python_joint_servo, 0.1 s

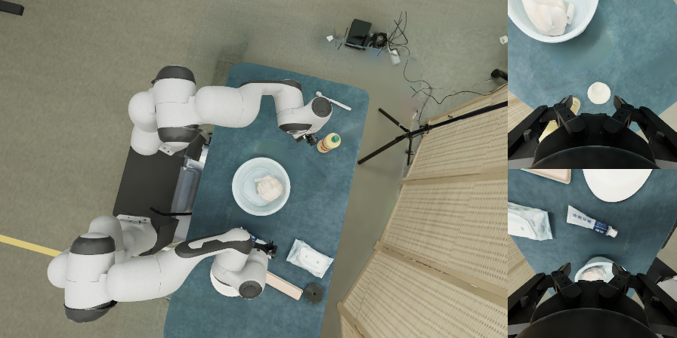R joints 25 5 -10 -129 28 135 37, 517 -62 208, 0 33 -95, -100 -5 -2, 85. L joints 1 16 18 -117 -10 130 114, 560 420 177, 0 -5 -100, -72 69 -4, 85. Camera 435 122 1437, -2 7 -100, 95 30 0
right.servo_j([0.432, 0.086, -0.178, -2.247, 0.490, 2.354, 0.639])
right.gripper.move(0.085)
left.servo_j([0.022, 0.281, 0.306, -2.038, -0.181, 2.276, 1.988])
left.gripper.move(0.085)

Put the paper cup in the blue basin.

right.servo_j([0.432, 0.072, -0.181, -2.259, 0.449, 2.328, 0.646])
left.servo_j([0.062, 0.427, 0.299, -1.980, -0.179, 2.384, 2.136])
